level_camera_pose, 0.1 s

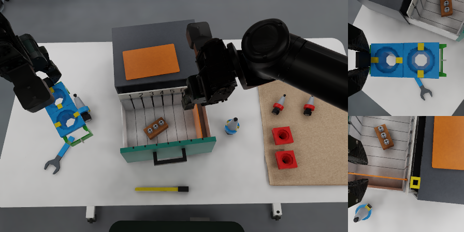R 56 675 317, -8 98 15, 97 5 24, 27. L -315 578 332, -11 98 17, -84 0 -54, 26. Camera 850, -1 92 39, 100 1 0
R514669329492598515597505524027 L421644333489598517416500446026

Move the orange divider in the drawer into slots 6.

R515672329495599515598502519026 L421644333489598517416500447000
